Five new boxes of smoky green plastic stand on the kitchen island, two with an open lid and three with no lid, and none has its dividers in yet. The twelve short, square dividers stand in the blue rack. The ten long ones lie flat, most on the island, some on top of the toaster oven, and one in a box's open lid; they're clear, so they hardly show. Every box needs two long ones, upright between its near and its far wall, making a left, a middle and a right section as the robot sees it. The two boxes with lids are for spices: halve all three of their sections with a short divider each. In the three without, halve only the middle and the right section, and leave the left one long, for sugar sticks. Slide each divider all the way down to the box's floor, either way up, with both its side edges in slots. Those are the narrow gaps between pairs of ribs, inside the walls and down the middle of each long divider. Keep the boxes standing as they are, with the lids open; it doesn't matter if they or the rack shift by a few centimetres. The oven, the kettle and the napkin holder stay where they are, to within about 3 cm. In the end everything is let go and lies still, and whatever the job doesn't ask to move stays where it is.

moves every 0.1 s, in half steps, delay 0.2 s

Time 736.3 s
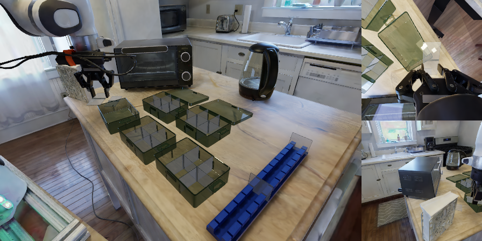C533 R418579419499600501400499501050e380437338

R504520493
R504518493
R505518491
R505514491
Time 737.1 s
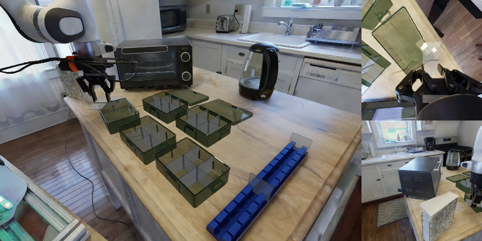C533 R418582419498600501400498501050e384438340

R505504491
R502504492
R500502494
hold
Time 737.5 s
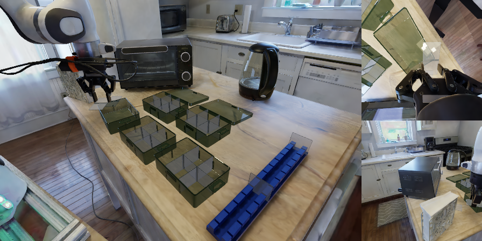C533 R419583418500600500400500501050e384438341

hold
hold
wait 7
R503498499500500500517
R503498499500500500517
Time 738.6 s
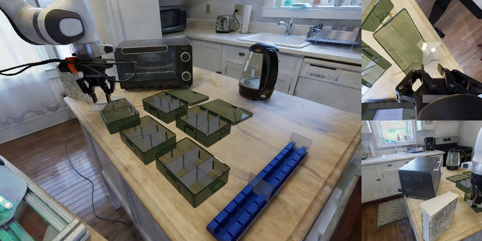C533 R419583418500600500400500501050e384438340

R501498498500500500516
R500498500500498500507
hold
hold
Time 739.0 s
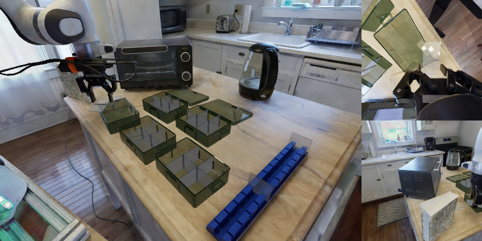C533 R419583418500600500400500501066e383438340

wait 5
R498496499499498491500
R498490499500498481500
R494488498500500473500
R492486499501504471500
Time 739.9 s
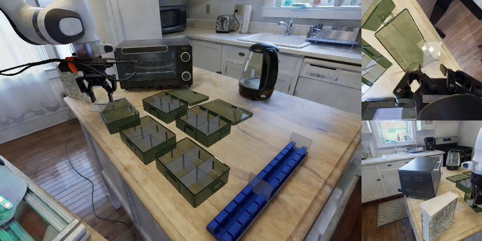C533 R419583418503600500400503499065e382438340

R490486499502504469500
R492484499503504470500
R491486501503504470505
R491488501505506472505
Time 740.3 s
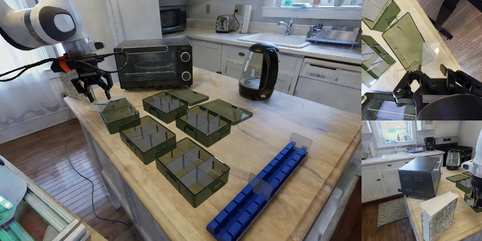C533 R418581418518598499402518497065e378437339

R491490501505506472500
R491490501505506472500
R491494501505506472500
R493494502503506472500
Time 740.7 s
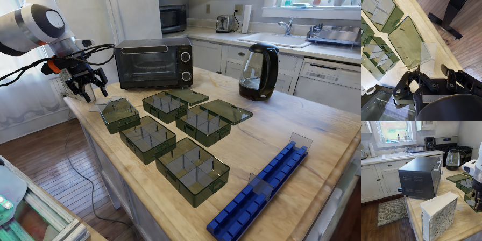C533 R415580418531595500405531497071e373437337

R496496501503506470495
R495496503503506470495
R496496505503506472493
R498498508503504472500
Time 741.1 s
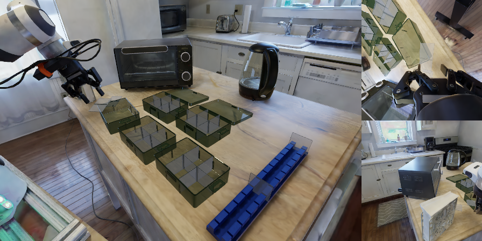C533 R414580417545589500411545497065e370437338

R496498513505504472492
R494500519504504474500
R493506523505506477493
R492510525505506478500
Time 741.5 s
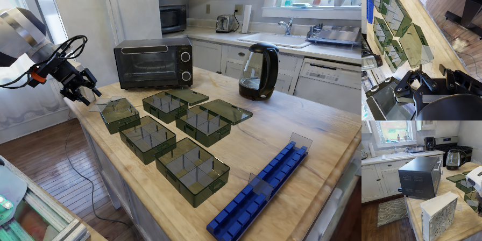C533 R414579415560580500420560497057e370438339

R491516527506506483493
R490520526506506483500
R492524525506506483489
R493526523504504480492
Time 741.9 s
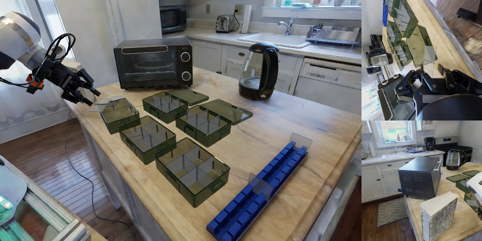C533 R415579415572569500431572497050e378439344

R495528522504504487489
R500532521504506495494
R505530518504506499500
R509526518504506501500
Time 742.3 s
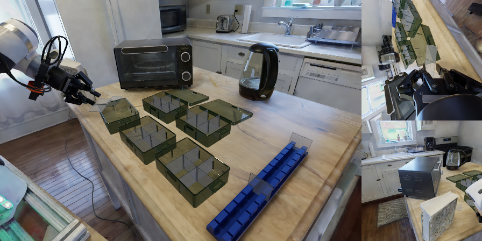C533 R416580416579561501439579497036e389441350

R510524516503504503500
R503520516503504503500
R500516515503504503500
R496514513505504504500
